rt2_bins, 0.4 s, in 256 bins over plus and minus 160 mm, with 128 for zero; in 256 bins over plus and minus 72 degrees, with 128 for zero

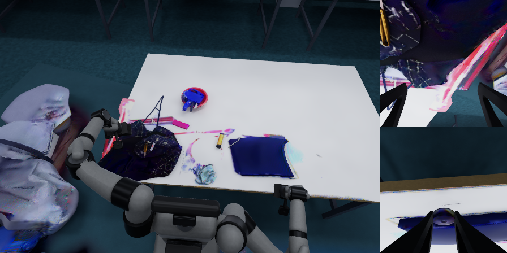R 250 -465 55, 36 -2 -93, 8 100 1, 26. L 454 406 160, 18 6 -98, -29 96 0, 89. Camera -138 -15 1204, 55 3 -84, 8 -100 1

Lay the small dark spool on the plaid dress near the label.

0 143 163 150 127 128 129 212 128 128 128 128 128 128 1
